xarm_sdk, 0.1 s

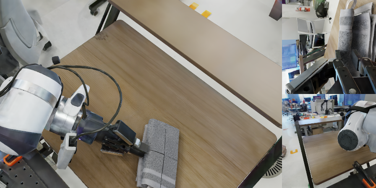R 518 -70 62, 48 -81 -32, -23 24 -94, 26. Camera 309 -300 800, 36 40 -84, 74 -67 0
arm.set_servo_cartesian([518.2, -70.1, 62.0, -109.0, -4.2, -148.0])
arm.set_gripper_position(241)

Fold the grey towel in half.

arm.set_servo_cartesian([517.0, -70.8, 61.7, -109.3, -4.4, -148.0])
arm.set_gripper_position(243)
